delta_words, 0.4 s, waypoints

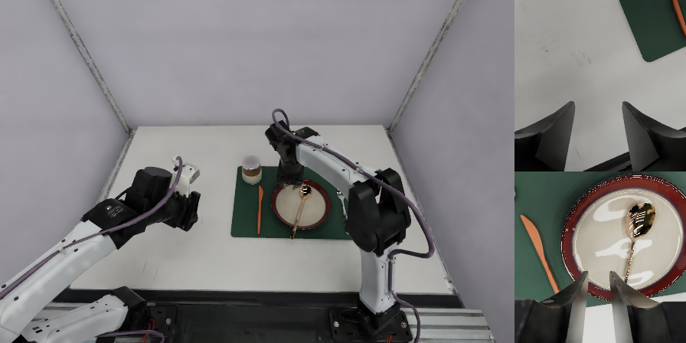R 88 689 491, 10 92 37, 97 -1 -24, 26. L -208 634 361, 30 72 63, 90 1 -44, 50. Camera 796, -2 78 62, 100 2 0

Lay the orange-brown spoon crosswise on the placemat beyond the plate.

R right 38 up 26 near 3 tipaway 2 cw 4 open 1 L right 0 tipaway 0 open 1
